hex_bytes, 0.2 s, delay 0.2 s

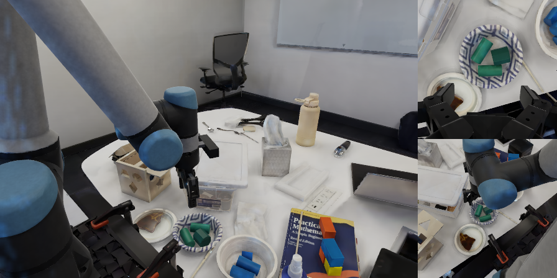R -71 473 602, 0 100 -1, 35 0 -94, 85. Camera 641, -1 44 90, 100 3 0

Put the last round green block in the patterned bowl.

done
